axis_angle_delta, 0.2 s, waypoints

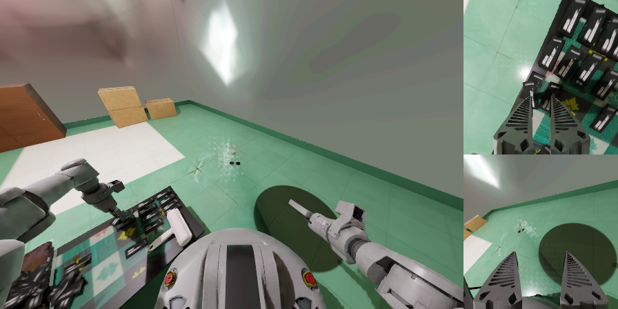R 343 -278 223, 78 -1 -62, -32 -86 -39, 119. L 409 638 41, 0 1 -100, -34 -94 -1, 47. Base. Camera 40 28 733, 81 0 -59, 0 -100 0

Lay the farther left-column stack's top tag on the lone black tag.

right position: 0.0 0.0 0.0
left position: 0.0 0.0 0.0; gripper: 4.8
base: 0.5 0.5 0.0
